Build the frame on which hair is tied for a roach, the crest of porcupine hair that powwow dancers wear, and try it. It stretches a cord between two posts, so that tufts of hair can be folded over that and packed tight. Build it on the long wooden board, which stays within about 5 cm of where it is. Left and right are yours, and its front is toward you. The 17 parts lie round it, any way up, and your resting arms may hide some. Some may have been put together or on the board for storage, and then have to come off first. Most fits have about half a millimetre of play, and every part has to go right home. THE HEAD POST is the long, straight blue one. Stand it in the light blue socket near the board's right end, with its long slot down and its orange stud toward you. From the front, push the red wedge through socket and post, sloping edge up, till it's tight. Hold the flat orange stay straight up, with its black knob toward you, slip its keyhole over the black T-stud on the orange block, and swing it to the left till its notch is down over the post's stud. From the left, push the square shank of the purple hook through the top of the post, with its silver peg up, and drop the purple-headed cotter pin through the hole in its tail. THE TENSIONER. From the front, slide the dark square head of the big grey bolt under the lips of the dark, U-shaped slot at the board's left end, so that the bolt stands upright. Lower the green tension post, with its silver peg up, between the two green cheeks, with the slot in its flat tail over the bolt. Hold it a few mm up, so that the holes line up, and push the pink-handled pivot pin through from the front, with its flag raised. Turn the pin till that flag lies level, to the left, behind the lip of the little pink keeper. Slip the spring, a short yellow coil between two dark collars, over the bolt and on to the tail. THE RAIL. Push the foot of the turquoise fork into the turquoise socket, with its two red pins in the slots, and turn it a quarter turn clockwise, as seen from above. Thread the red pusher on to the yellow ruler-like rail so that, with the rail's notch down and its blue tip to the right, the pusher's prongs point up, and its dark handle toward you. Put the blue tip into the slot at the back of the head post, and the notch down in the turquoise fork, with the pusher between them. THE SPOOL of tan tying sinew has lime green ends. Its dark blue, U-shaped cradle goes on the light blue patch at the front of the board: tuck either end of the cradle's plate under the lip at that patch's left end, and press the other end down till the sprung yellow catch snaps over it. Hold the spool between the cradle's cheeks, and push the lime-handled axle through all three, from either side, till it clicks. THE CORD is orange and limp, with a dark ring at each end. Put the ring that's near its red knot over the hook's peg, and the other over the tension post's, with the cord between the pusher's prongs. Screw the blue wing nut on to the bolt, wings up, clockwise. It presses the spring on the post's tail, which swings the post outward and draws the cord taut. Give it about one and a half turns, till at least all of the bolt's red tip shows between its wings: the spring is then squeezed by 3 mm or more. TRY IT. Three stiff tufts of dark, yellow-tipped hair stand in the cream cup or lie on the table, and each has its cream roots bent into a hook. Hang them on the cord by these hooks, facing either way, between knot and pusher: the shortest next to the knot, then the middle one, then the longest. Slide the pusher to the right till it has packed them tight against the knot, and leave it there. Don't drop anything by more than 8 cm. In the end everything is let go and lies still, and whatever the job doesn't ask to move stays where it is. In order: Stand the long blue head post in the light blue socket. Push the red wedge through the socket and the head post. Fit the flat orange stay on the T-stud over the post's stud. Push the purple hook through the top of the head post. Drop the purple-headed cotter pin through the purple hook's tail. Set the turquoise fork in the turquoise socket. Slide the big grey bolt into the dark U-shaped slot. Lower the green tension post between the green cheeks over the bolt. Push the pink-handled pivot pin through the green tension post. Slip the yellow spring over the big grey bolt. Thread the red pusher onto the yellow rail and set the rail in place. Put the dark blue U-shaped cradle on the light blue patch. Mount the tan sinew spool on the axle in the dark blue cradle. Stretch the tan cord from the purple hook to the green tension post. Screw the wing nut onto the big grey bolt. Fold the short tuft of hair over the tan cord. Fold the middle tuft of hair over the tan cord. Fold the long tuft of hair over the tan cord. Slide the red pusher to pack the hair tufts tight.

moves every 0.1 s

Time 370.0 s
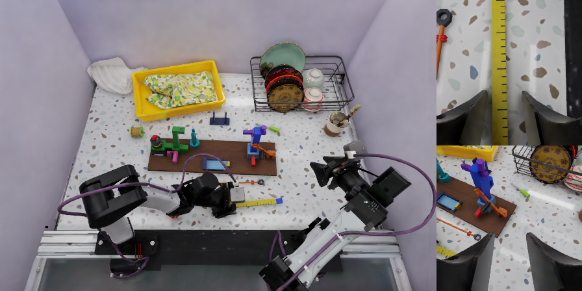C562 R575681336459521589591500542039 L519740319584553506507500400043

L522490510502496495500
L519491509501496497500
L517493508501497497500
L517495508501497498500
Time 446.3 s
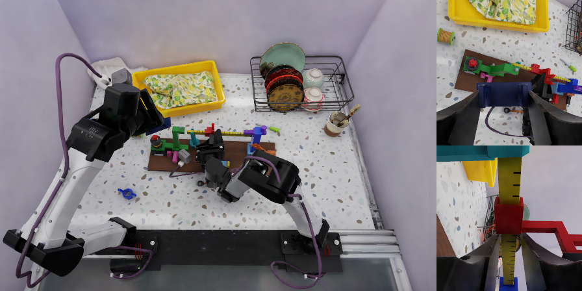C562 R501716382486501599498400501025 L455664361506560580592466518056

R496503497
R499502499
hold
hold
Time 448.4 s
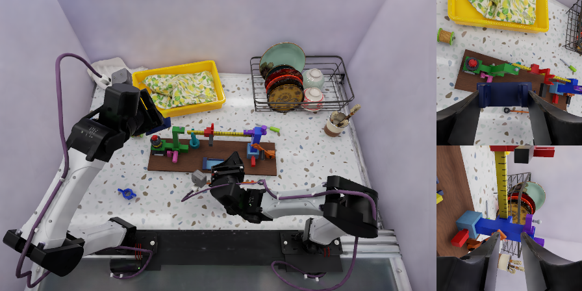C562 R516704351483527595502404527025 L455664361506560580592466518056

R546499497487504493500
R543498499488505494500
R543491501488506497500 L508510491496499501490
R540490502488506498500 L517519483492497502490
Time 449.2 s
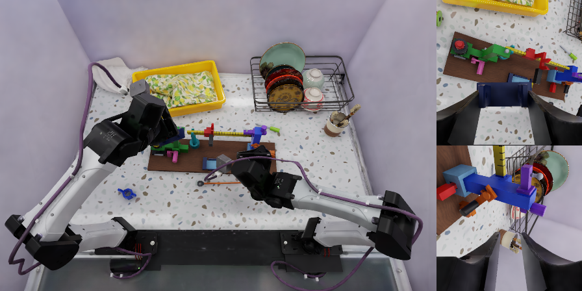C562 R538697354494548588505412548025 L466670355507565575593468520056

R530490504488504500500 L521526490497495500490
R527492505487503502500 L521525492499496500490
R526493507487503503500 L522526493501496499490
R529487512486504506500 L528530491502498500490
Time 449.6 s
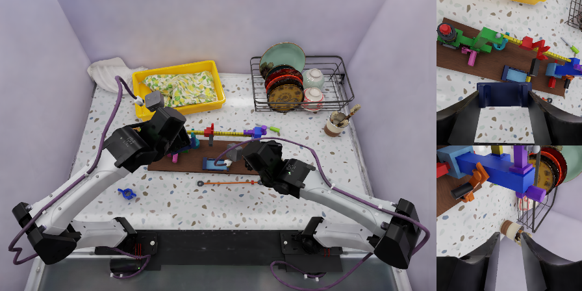C562 R546694356499558581510419558025 L474677351507567574593468520056

R523486511490504506500 L525525492
R519491512490501507505 L524526495503500501490
R516496513489500507505 L524527497505501501490
R518495519488500509500 L527533495506503502490
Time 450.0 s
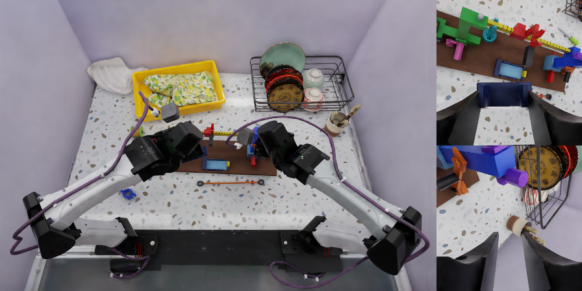C562 R553690361498566576522427564029 L482685348509565575593468516056

R514495518491500507500 L524528495504503502490
R511498519492497508500 L525526500506503501490
R510502521492495510500 L526526503507503500490
R513501527492496512500 L530532503508505501490
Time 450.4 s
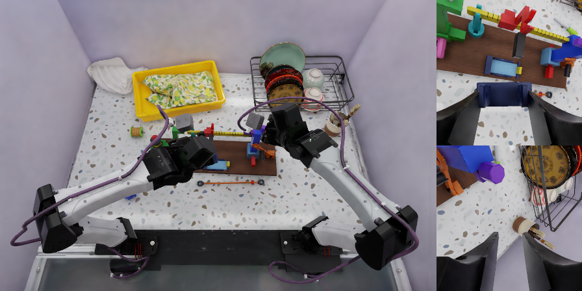C562 R558690368495572569532435569029 L490694347513562577594468510056

R511499524494496510500 L525527502506505502490
R508502526495494512505 L524528506507506502490
R508506528496493514505 L522528510509506502490
R510507531496493515500 L522531511509507503490
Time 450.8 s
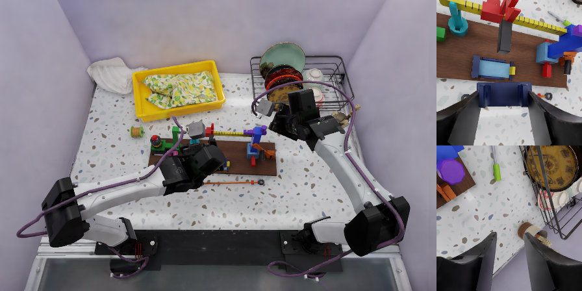C562 R564693375487576563541446574034 L498703348517559579595468503056

R513511536498493516500 L518532510507507504490
R508512538500490517500 L515526510506507504490
R506511536502490517500 L510520509506506503490
R504515535502489516500 L507518512504504503490
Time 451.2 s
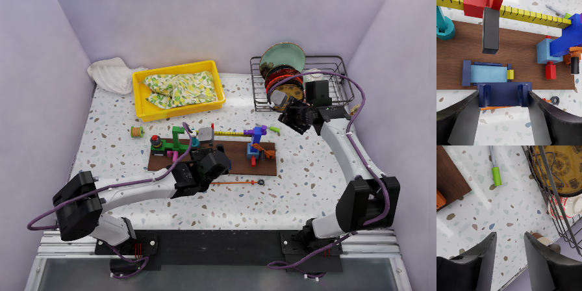C562 R570701384476579557548459578034 L502712351520555581596471496056

R502518533503488516500 L503520514502503503490
R501519532504488515500 L500521516500502503490
R499524527503487513500 L497521514499502503490
R495527523502487511500 L498520510499503503490
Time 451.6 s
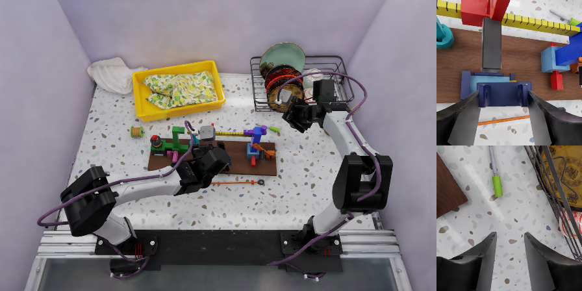C562 R572713390463577551548470582034 L502716357519554582596472497056

R492527520502487509500 L499518507499503503490
R493518516504489507500 L499515504498503503490
R493514512504490505500 L498515502498502503490
R493509510504491504500 L497514501498502503490
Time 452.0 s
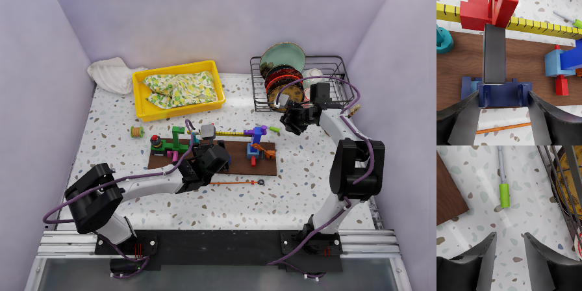C562 R569722393455577545544476586034 L502718359519554582596472496056

R493510507503492503500 L497514500498502503490
R493512505501493502500 L497514500497502503490
R494509505502493502500 L496514499497502503490
R494505505503494502500 L496514498497502503490
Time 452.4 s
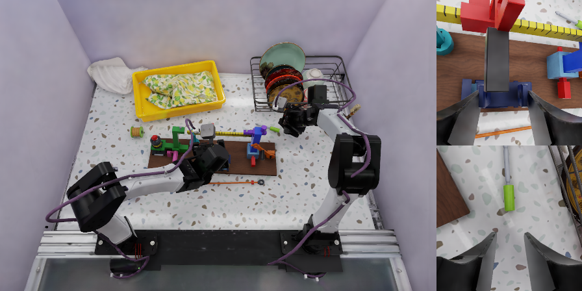C562 R569728393453578541543479588034 L502719360518554582596473497056

R493503505503494502500 L497513497497502503490
R492502505503494502500 L497513497497502503490
R492503504503493502500 L496513497497502504490
R491503504503493502500 L496513497497502504490
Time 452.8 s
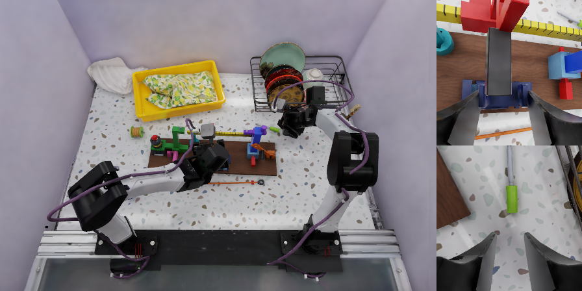C562 R568730393453579539542481589034 L502720361518555582596473497056

R492500505504493502500 L496512497498502503490
R493497505504494502500 L497511497498502503490
R493495505505494502500 L497510497498502503490
R494494505505495502500 L497510496498502503490
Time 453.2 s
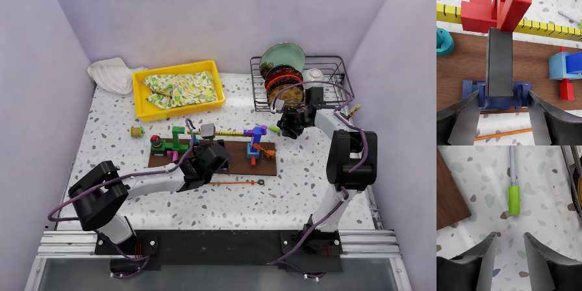C562 R568732393453580538541482589034 L502721361518555582596473497056

R494494505505495502500 L497510496498502503490
R494494505505495502500 L497510496498502503490
R495495504504495502500 L497509496498502503490
R496496502503496501500 L498507497498502502490
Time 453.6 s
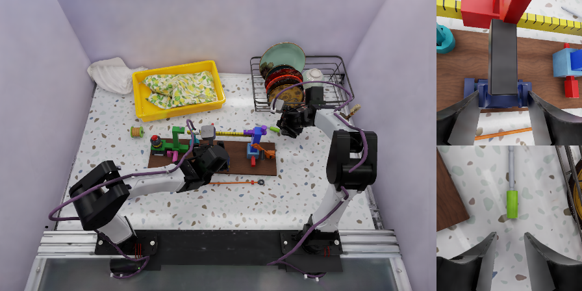C562 R567731394451578539538479590034 L501723360518556581597475496056

R497497501502498501500 L499503499
R499498501
hold
hold
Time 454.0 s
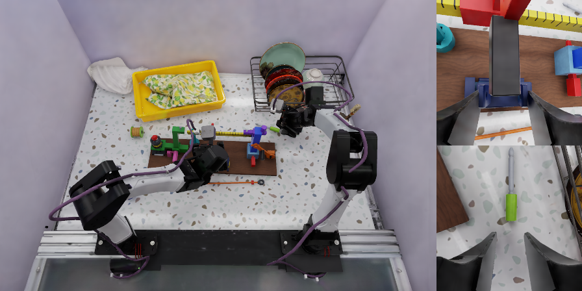C562 R566730394449577539537478590034 L501723360518557580597476495056

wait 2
R496505506501501499500
R492510512503501499500
R491512514503501499500
R492518512
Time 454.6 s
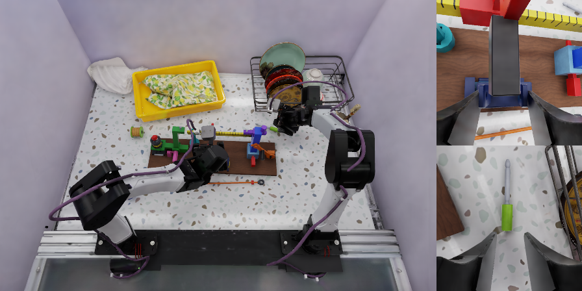C562 R564730397448575541535474590034 L501723360518557580597476495056

R495520508499503499500
R497519506498503498500
R499517504497504498500
R500516502497504498500
